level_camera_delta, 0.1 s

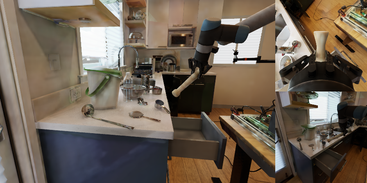R 349 94 846, 4 87 49, 66 34 -67, 34. Camera 294, 0 23 97, 100 0 0

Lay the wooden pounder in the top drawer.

R521540443486533489466
